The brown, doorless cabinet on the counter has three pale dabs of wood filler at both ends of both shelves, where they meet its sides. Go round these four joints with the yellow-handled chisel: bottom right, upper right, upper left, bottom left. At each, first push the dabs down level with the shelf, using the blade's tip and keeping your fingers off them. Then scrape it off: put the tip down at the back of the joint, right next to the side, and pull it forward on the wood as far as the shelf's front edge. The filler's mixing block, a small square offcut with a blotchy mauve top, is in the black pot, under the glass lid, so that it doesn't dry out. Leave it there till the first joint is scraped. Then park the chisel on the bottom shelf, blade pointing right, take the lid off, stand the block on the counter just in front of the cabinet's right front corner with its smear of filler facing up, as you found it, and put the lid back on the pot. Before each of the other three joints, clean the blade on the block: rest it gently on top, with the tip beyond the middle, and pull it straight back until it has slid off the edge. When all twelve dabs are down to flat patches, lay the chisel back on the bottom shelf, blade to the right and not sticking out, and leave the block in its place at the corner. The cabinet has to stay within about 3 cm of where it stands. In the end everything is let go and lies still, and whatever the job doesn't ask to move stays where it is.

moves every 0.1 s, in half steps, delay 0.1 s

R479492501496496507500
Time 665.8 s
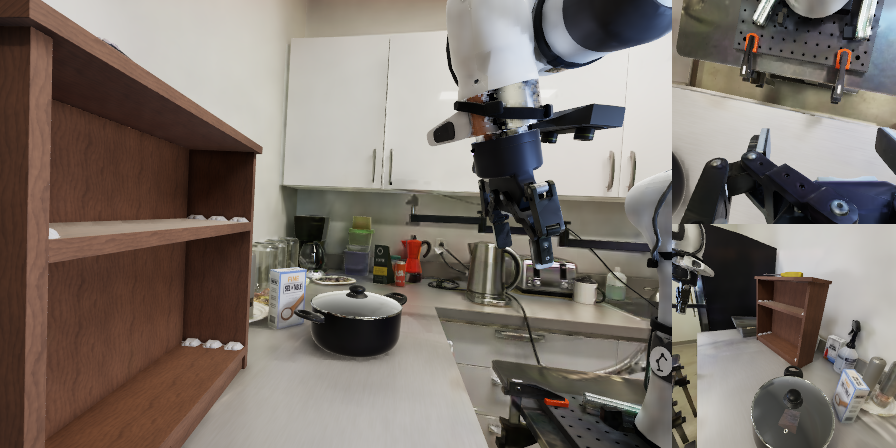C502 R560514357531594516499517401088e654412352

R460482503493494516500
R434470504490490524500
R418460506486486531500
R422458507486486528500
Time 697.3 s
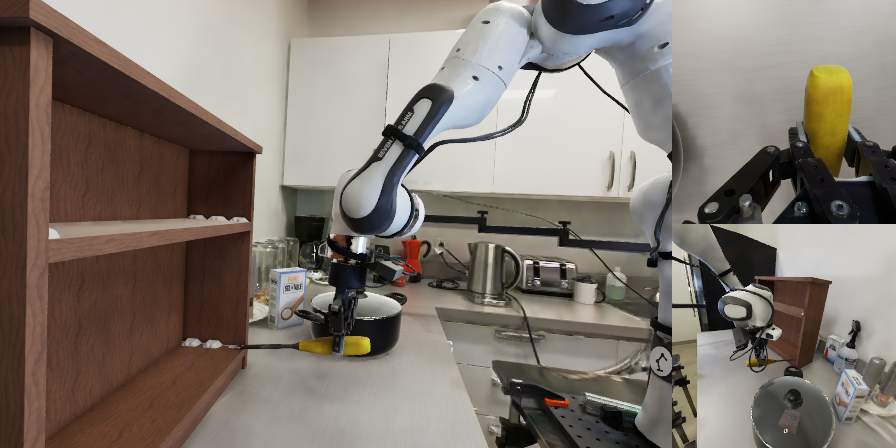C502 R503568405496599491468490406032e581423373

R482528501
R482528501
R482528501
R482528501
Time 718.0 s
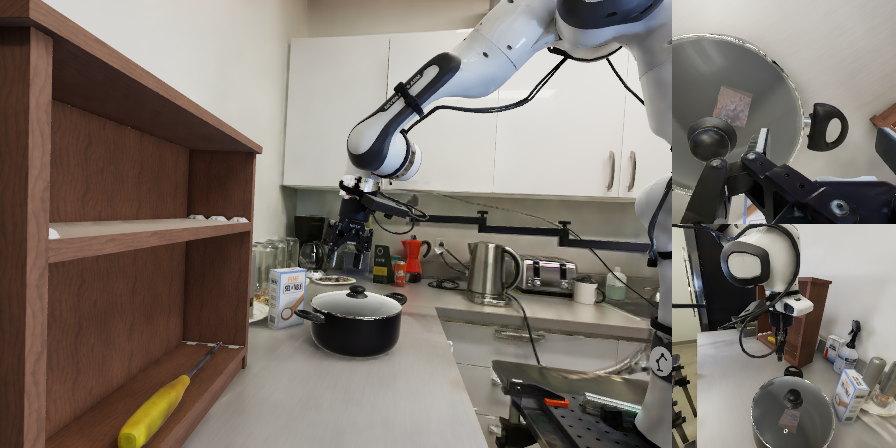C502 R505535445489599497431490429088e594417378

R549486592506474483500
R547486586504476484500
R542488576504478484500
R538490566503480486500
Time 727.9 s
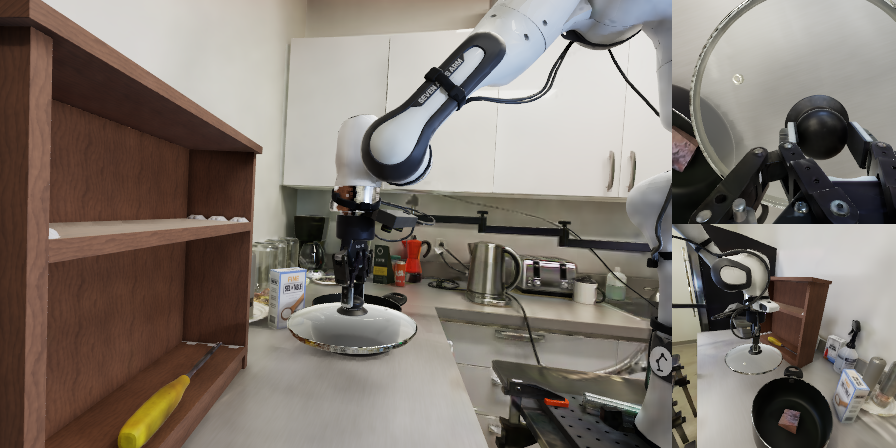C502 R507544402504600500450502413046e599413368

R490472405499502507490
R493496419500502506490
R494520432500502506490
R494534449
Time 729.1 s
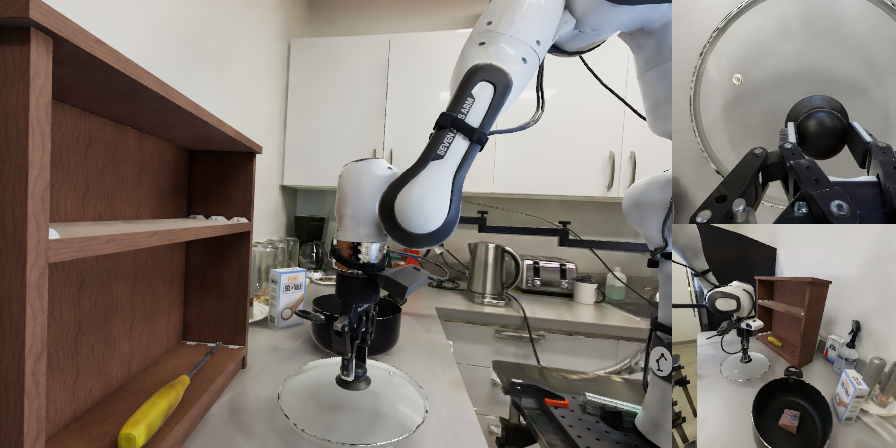C502 R509570384503600502450503413046e585419366

R476516501496502504490
R475512503494502506490
R476508501494502506490
R477506503494502506490
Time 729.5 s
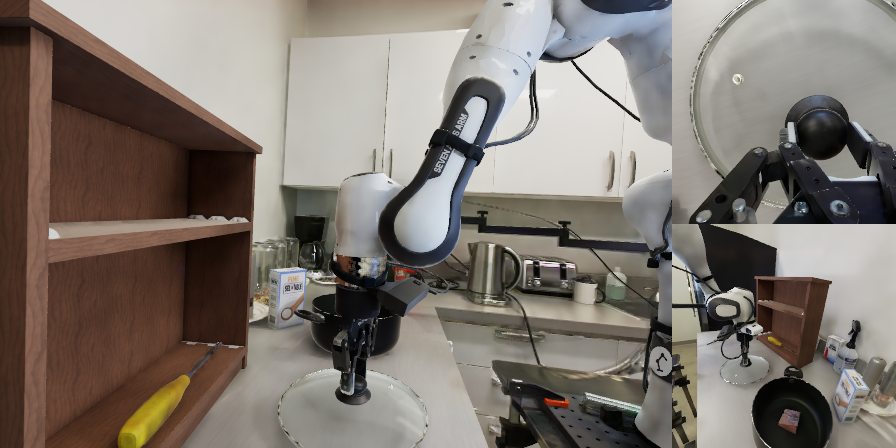C502 R509573384503600502450503414046e582422366

R477504503496500504490
R477504503496500504490
R477506503496500504490
R477506503496500504490
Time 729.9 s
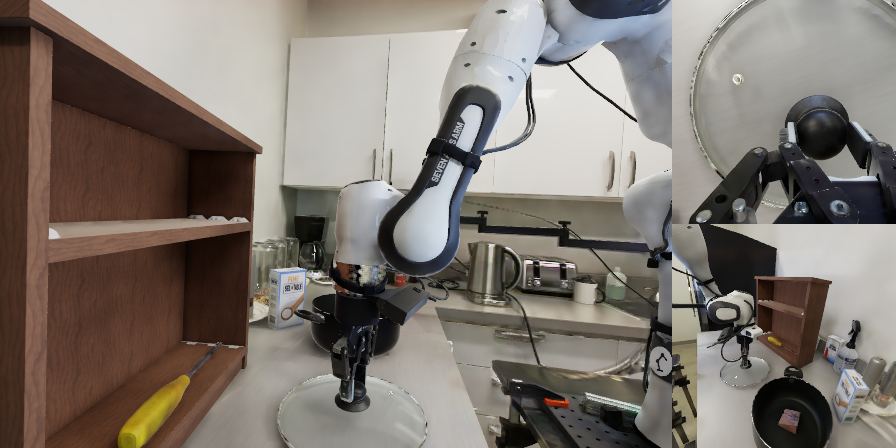C502 R508576384502600502449503414046e580423366

R480504503494500503490
R483504503
R483504503
R484502501
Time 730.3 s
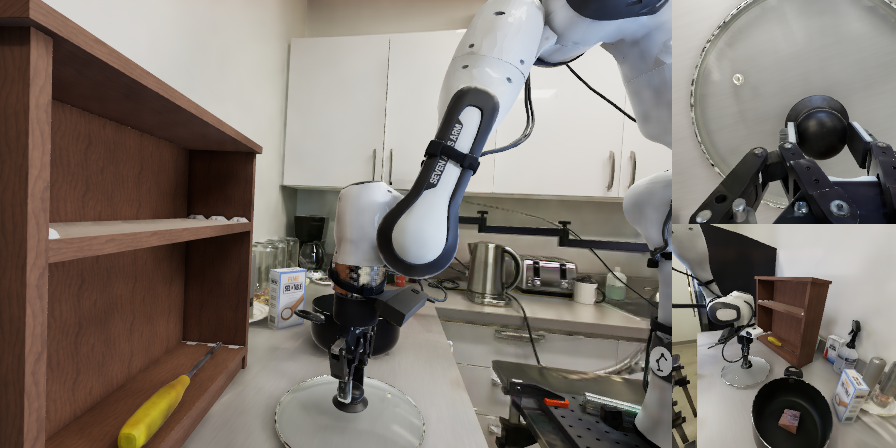C502 R508576384501600502450503414046e579423366

R484502501
R486502503
R492500503
R496498501
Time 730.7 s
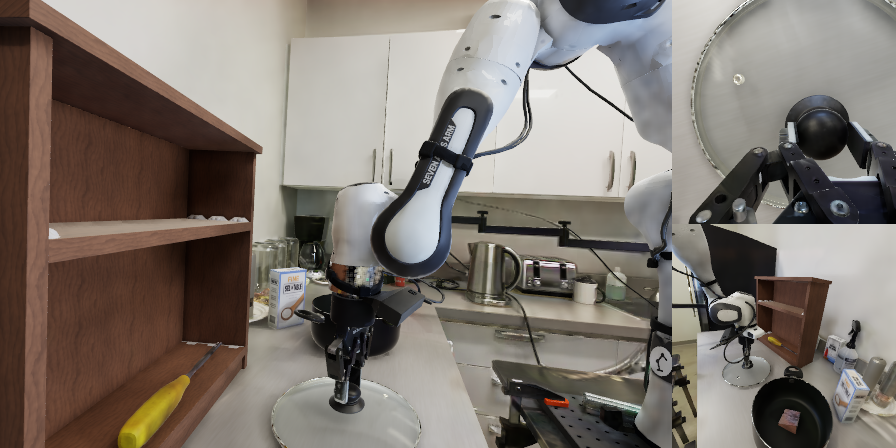C502 R506577384501600500449501414046e578424367

hold
hold
R503498497
R503498497
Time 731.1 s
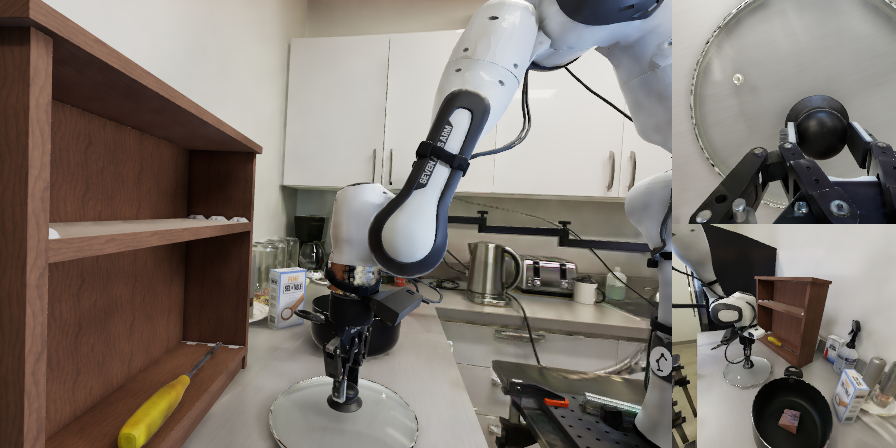C502 R505577385500600500449500414046e578424368

R503498497
R503498497
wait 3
R501498499500500500516
R501498499500500500516
R501498499500500500516
R503498500500500500510
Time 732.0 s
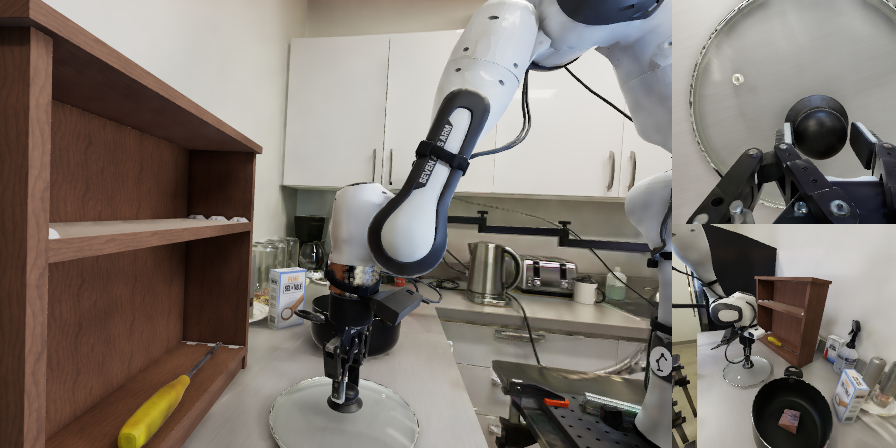C502 R505577384500600500450500414062e578424368

R504500501
R506500503
R506500503
R506500503
R506500503
R504500501
R504500501
R504494501500500500525
R504488501500500500525
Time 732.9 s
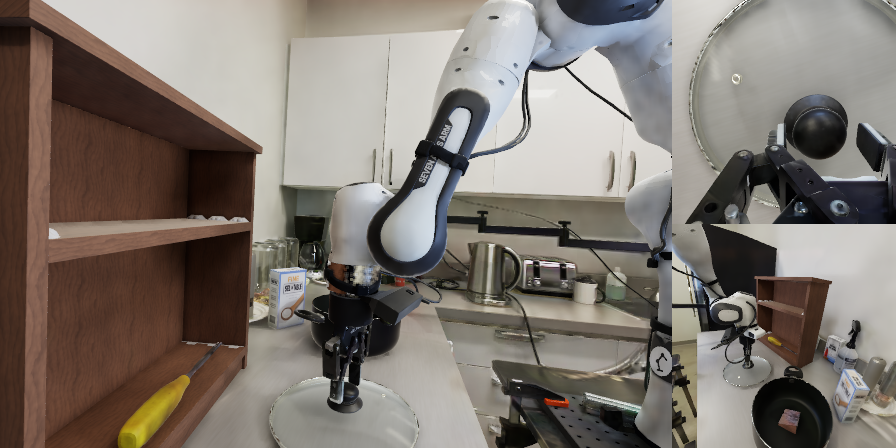C502 R505577384501600500449500414064e578424368

R503464500500500500523
R503440500500500500513
R503404500
R504378501
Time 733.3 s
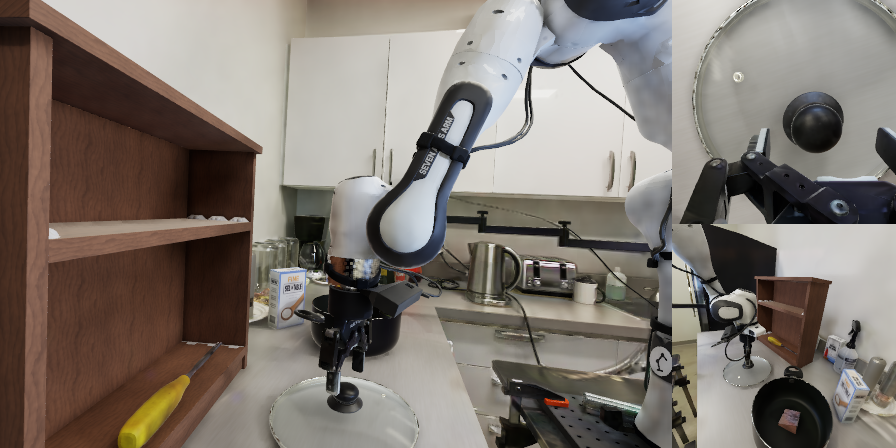C502 R505571384501600499449499414088e583421367

R508364520504504501500
R513360538506506503500
R518394564506512503500
R520428579508516503500
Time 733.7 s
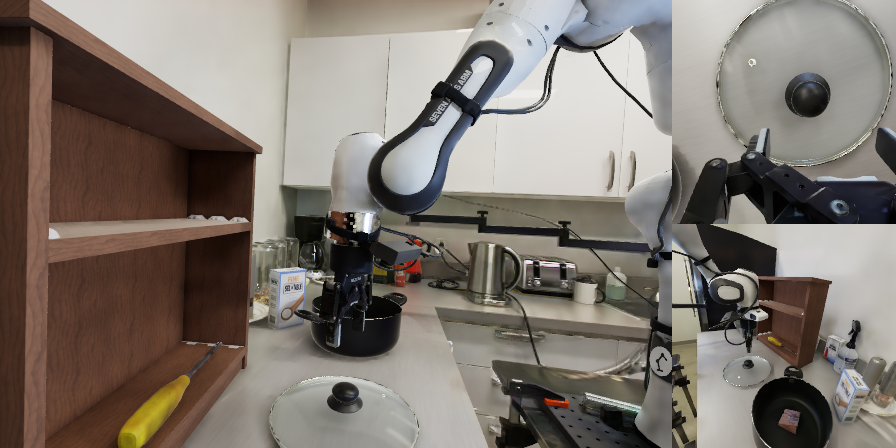C502 R505552388500600498448498415088e594415367

R518460586507518501500
R516486592507520501500
R511498596507520501500
R507502598508518503500
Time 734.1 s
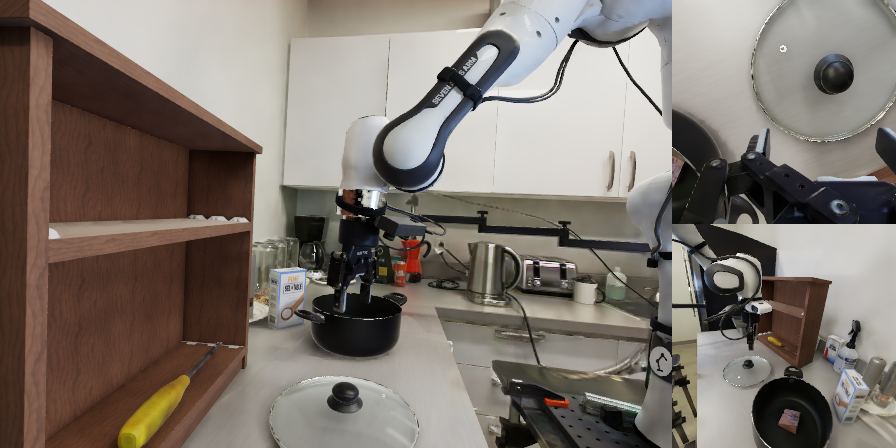C502 R508546401498600500440499420088e600413368

R501504600508518503500
R494504605510518504500
R489508605510516504500
R487512609510516504500
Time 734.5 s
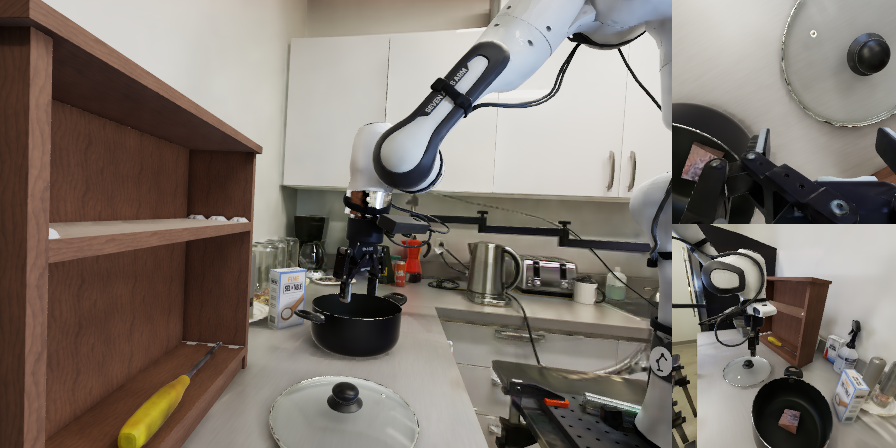C502 R511545414498600501433499426088e600413371

R484514612510516504500
R483516610510516504500
R482518612510516504500
R482518612510518504500
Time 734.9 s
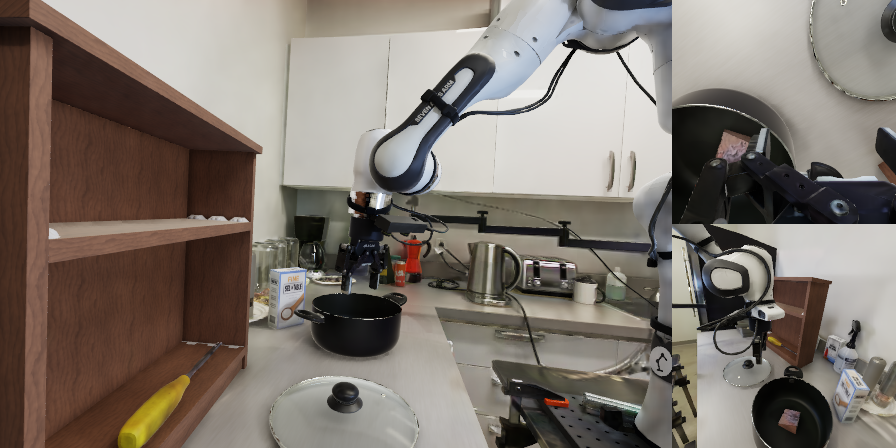C502 R513546429497600504426500432088e598414374

R480518610508518506500
R482518612508518506500
R480518613508516506500
R482518612508516506500
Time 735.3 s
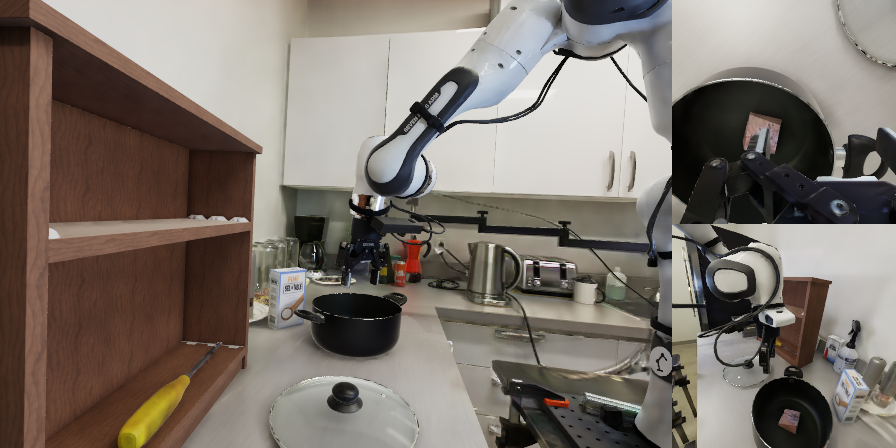C502 R514546443496600506420500440088e595416378

R482518606507516504500
R482518598507514504500
R480518585508512503500
R480516574507510501500
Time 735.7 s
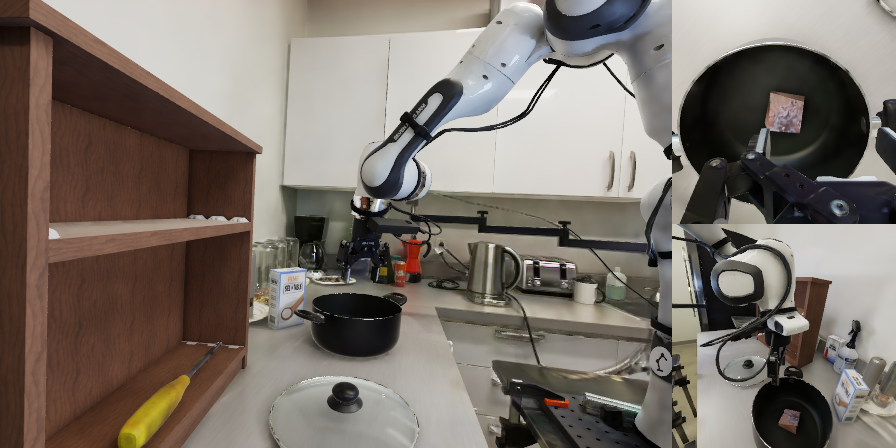C502 R515546454494600508416500446088e593419381

R479516561507508501500
R479516552506506503500
R482516544506504503500
R483514542504504501500
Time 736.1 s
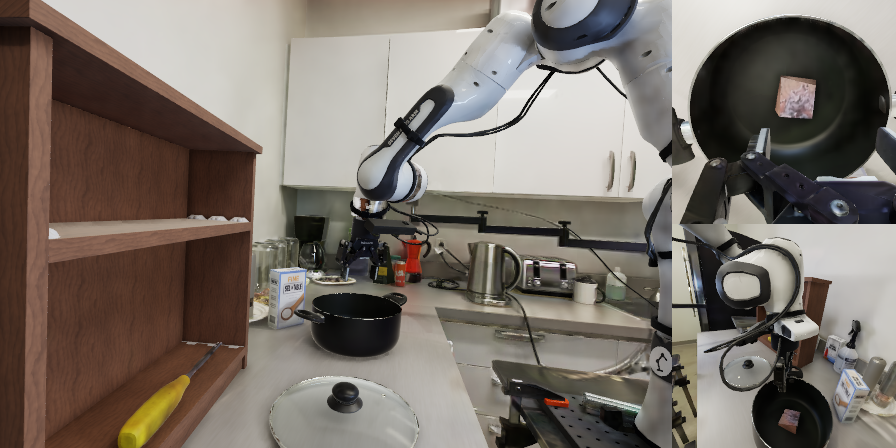C502 R515547461494599509414499449088e590421384

R483514540504504501500
R483514540506504500500
R484514538506504500500
R484514533
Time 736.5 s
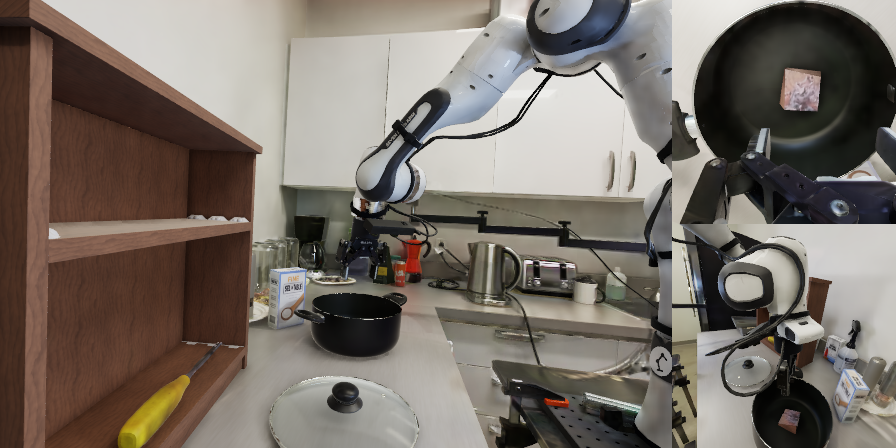C502 R515547465494599510413499451088e589422385

R484514527
R484514521
R484514518
R484514518
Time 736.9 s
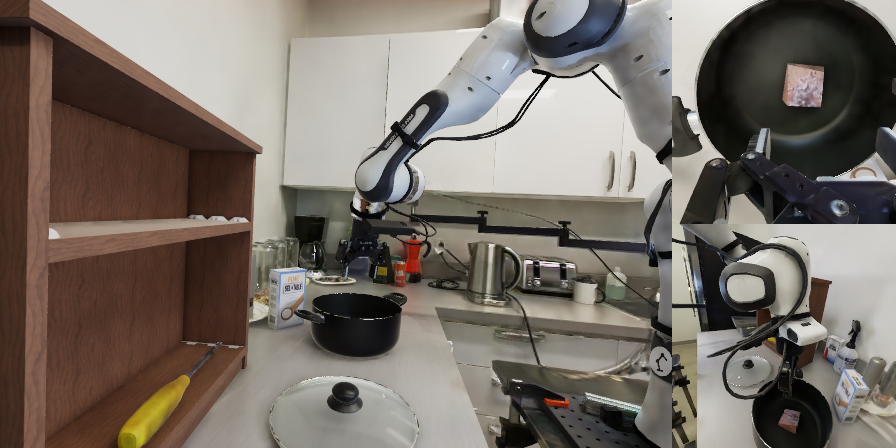C502 R515547466494599510413500451088e589422385

R487512516
R489510511
R493506507
R494502503
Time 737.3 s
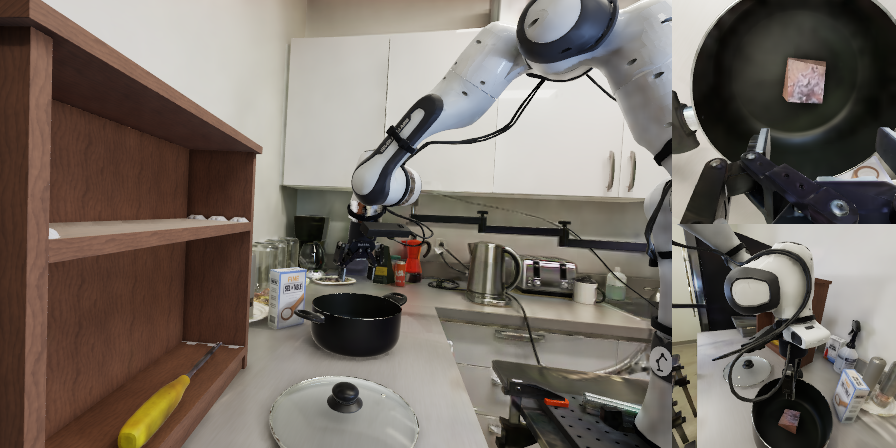C502 R514549468494599511413500451088e587424386

hold
R500496497
R501496496
R501496496
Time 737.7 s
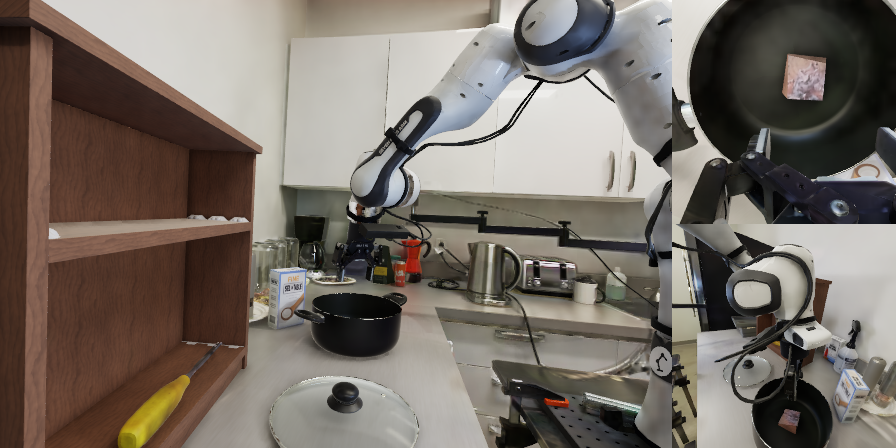C502 R513549469494599512412501452088e586424386

R501496496
R501498496
R503498497
R503498497
R503498497
R503498497
R503498497
R503498497
R503498497
R503498497
R503498497
R504498496
R504500496
R503500497
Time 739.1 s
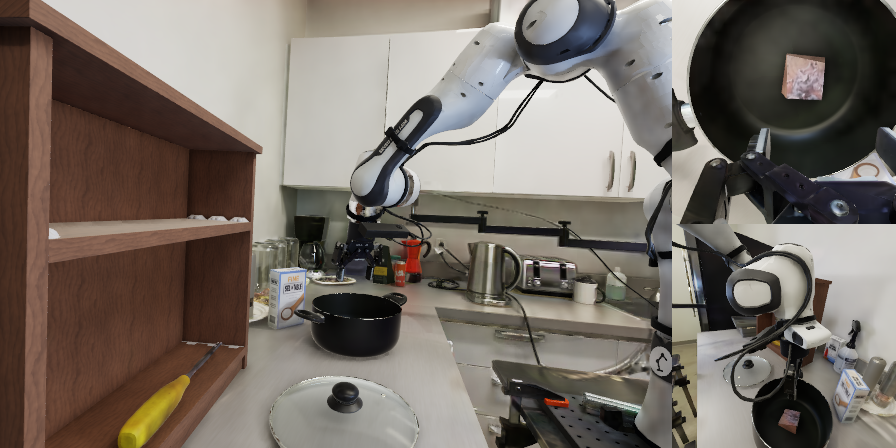C502 R513549468494599512412500452088e586424386

hold
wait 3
R499520501
R499542501500502500500
R497568503
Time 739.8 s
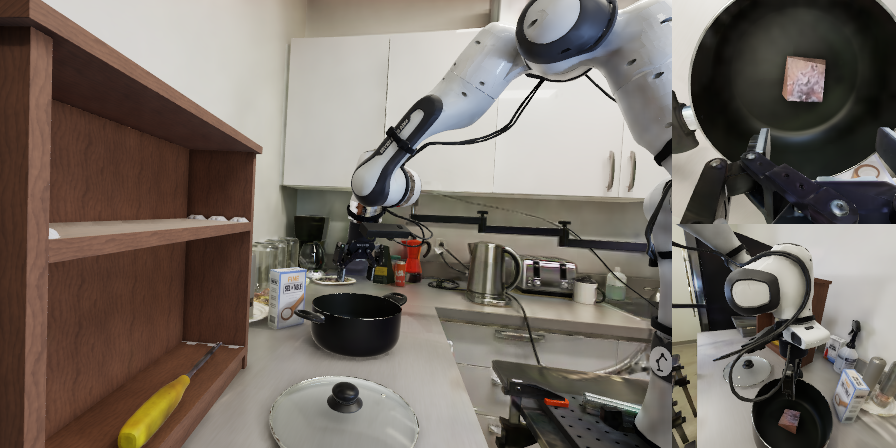C502 R514549468494599512412500452088e586425386

R492592506500504500500
R489608508500506500500
R486616511
R486616514500506500500
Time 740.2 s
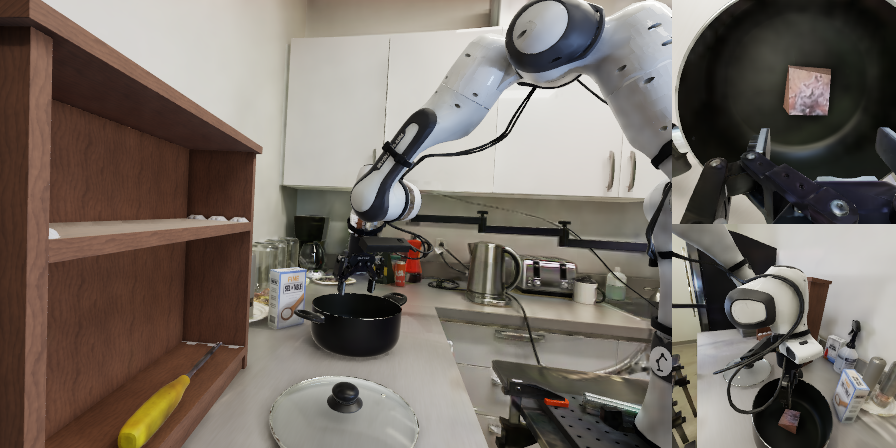C502 R514561467495599512411501454088e582428388

R483610517499506501500
R482584518
R480572520500504503500
R479564521
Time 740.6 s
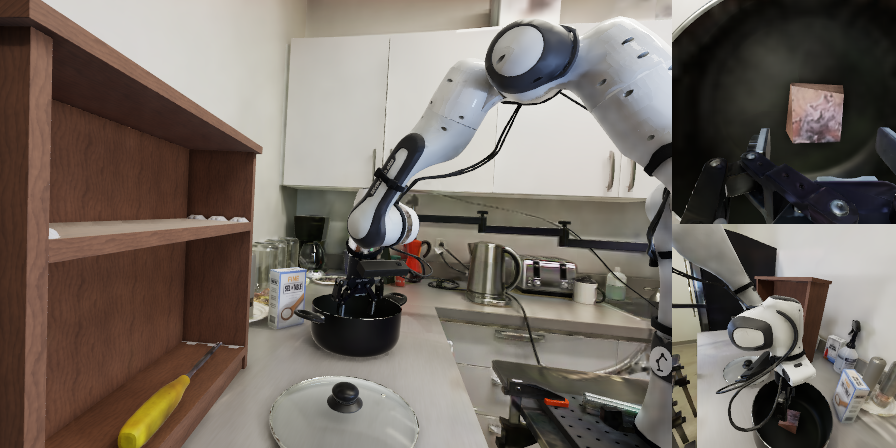C502 R515574466495599512410501456088e576435391

R479560518500504503500
R480556517
R482548516
R482542516
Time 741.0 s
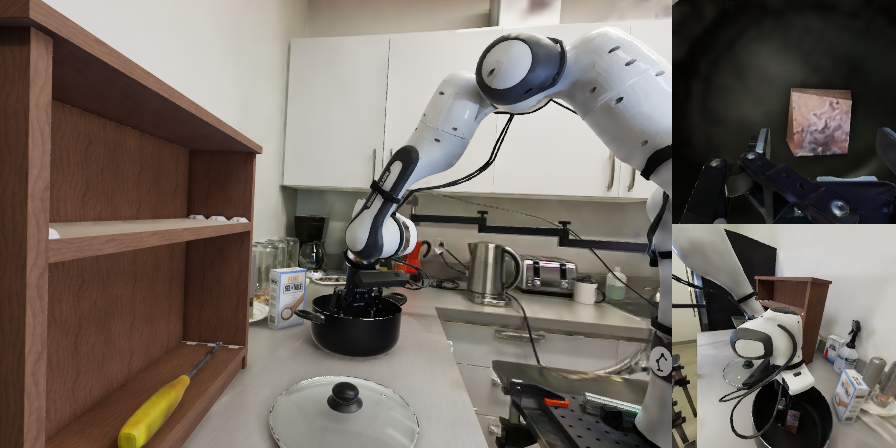C502 R514579467495599513410501457088e574438393

R483540514
R483538514
R484540513499504501500
R484540513
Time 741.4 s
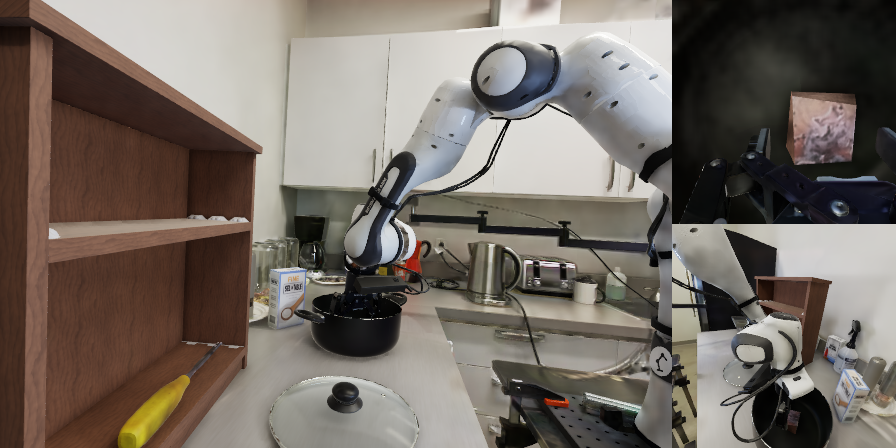C502 R514582467495599513409501458088e572440394

R484538513
R484532513
R483528511
R483522511
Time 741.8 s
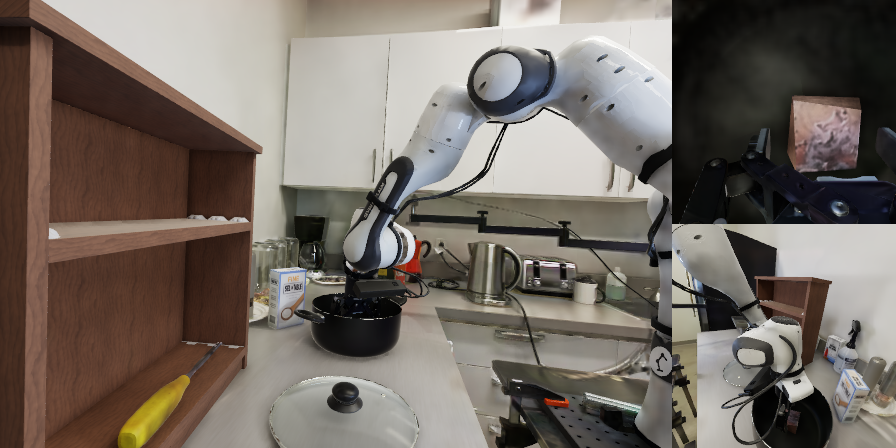C502 R514584468496599513409502458088e571442395

R484520510
R486520511
R487520510
R489520508
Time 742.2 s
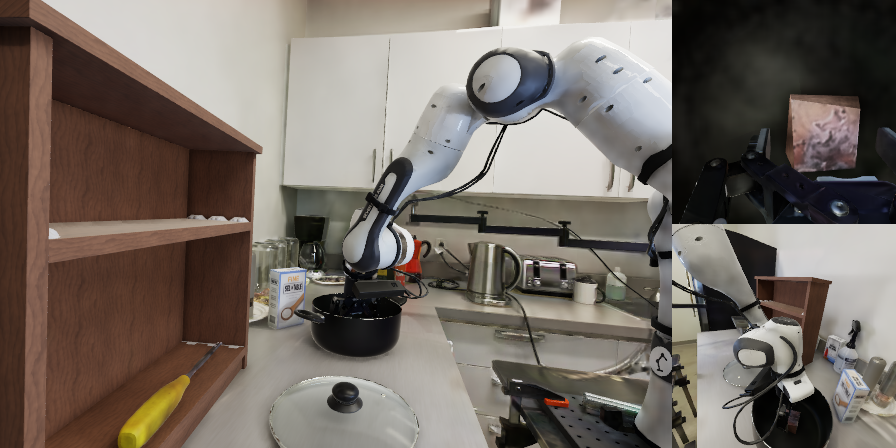C502 R513585468495599513409501458088e571443395

R492516508
R494508506
R497502503
hold
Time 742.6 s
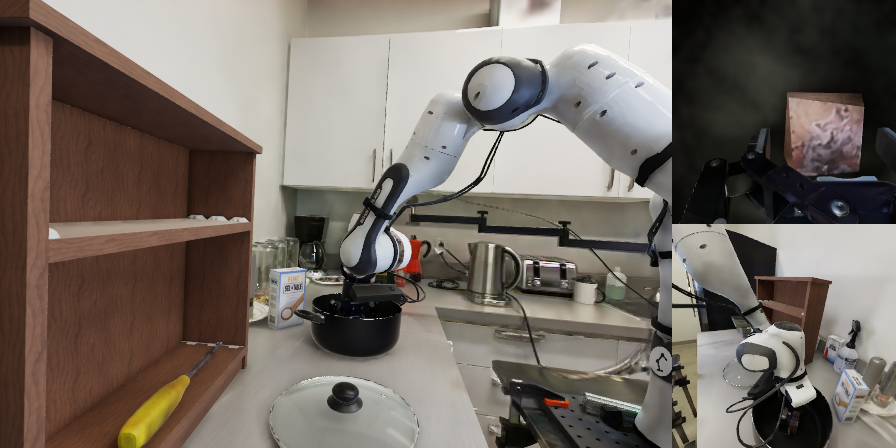C502 R512587469495599512409500459088e570445397

R500496497
R501496496
R503496497
R503496497
R503496497
R503496497
R503496497
R503496497
R503496497
R503496497
R503496497
R503496497
R503496497
R504498496
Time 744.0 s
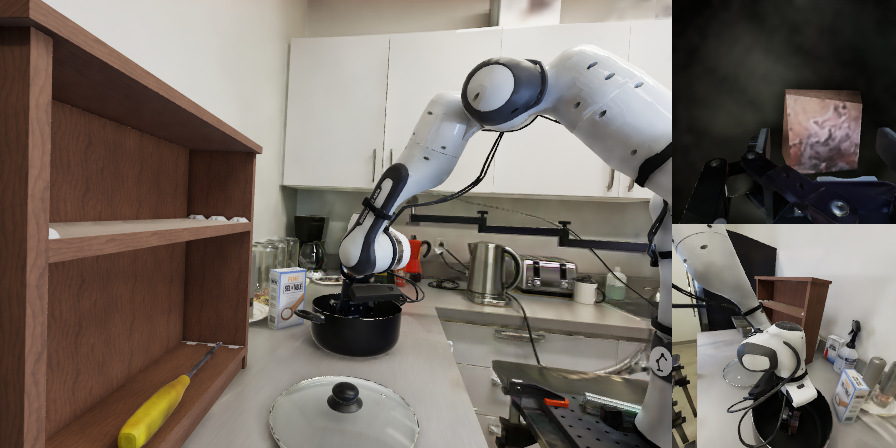C502 R511587469495599513409500459088e570445397

R504498496
R504500496
hold
hold
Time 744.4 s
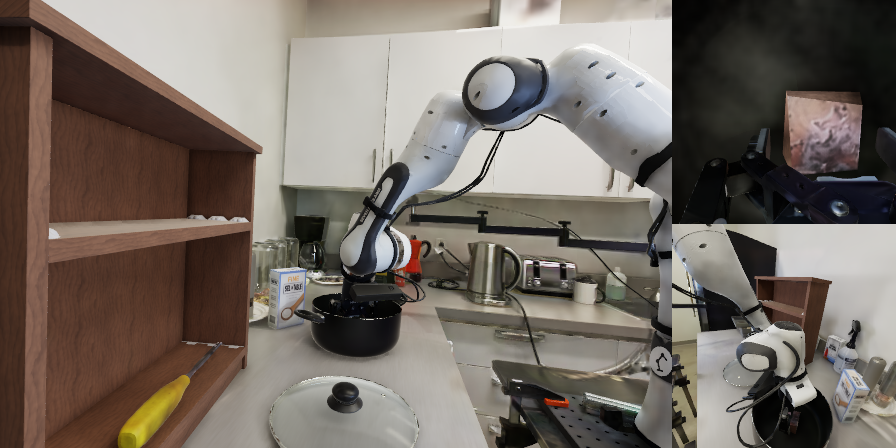C502 R512587469495599512409500459088e571445397

hold
hold
hold
R499500501500500500460
R499500501500500500460
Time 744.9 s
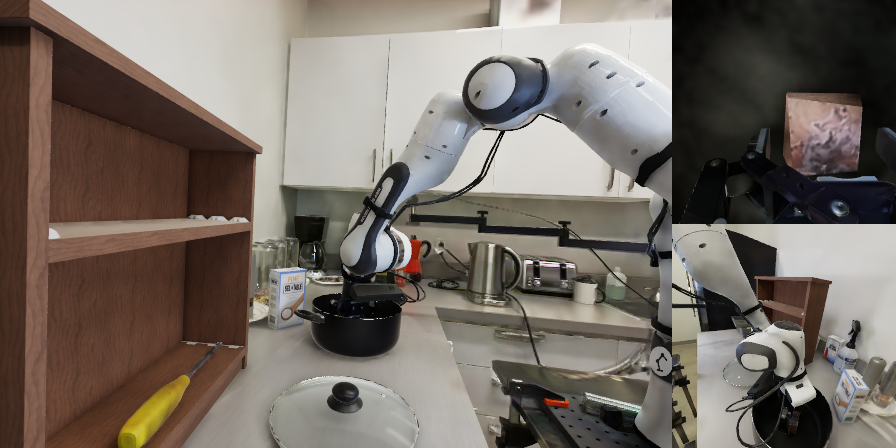C502 R512587469495599512409500459085e571445397

R499500501500500500460
R499500501500500500460
R499500501500500500460
R500500500500500500460
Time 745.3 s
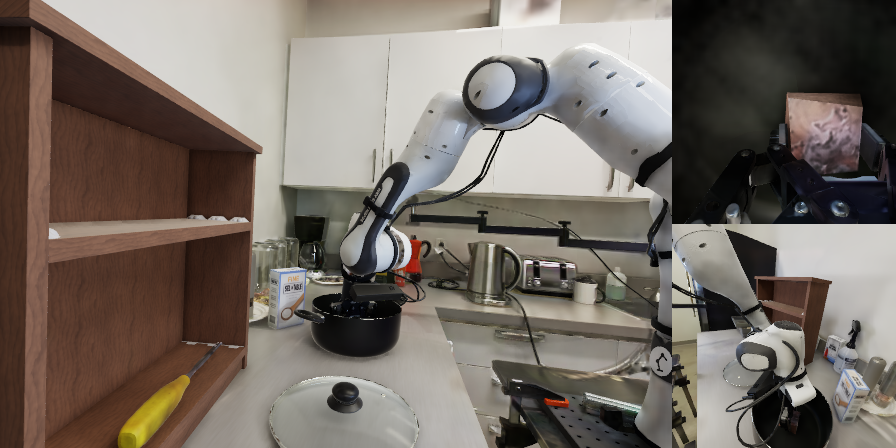C502 R512587469495599512409500459060e571445397

R500500500500500500460
R500500500500500500460
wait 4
R499476501
R499452501
R499412501
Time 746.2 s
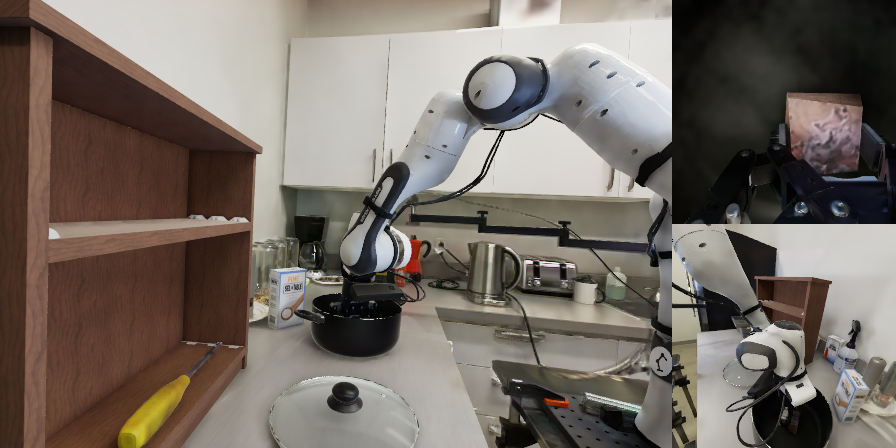C502 R512586469494599513409500459060e571444396

R504382499
R507358496
R513348493
R504354479499494496490
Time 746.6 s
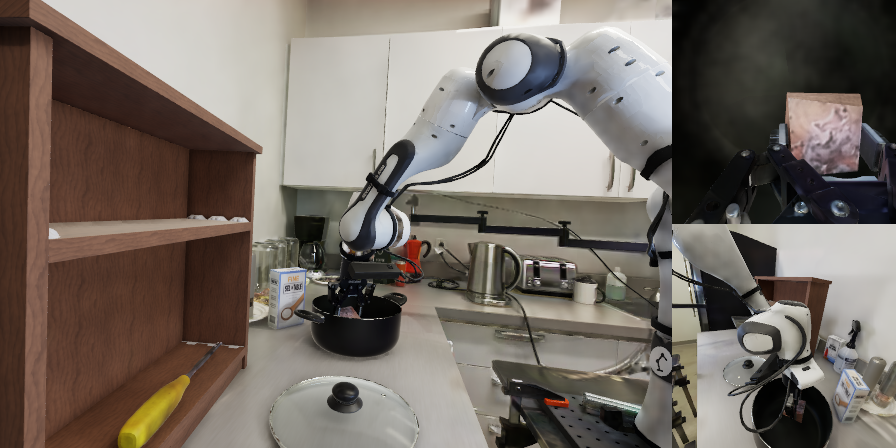C502 R509568470493599513409499459060e576435392

R496366467499488496490
R476412448499478496490
R463452435501470496490
R460486435501468496490
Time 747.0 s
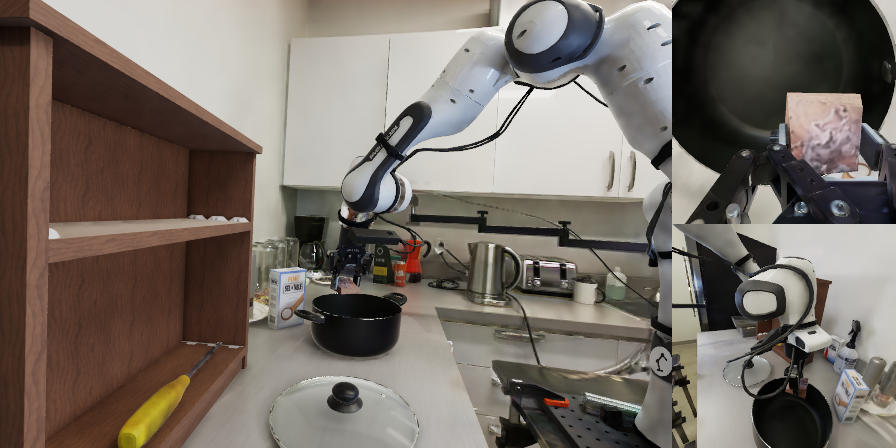C502 R506551466492599512412498453060e582427387

R455504432501464496490
R451506436501460496490
R451502445501462496490
R448500445503462497490
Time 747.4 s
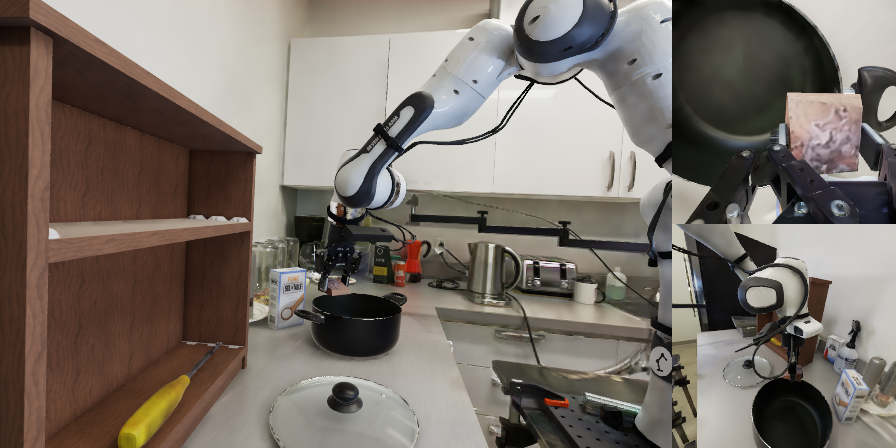C502 R498551454490599510421498439060e582426383

R442498445503460497490
R442496450503462497490
R438496452503460497490
R435498452503460497490
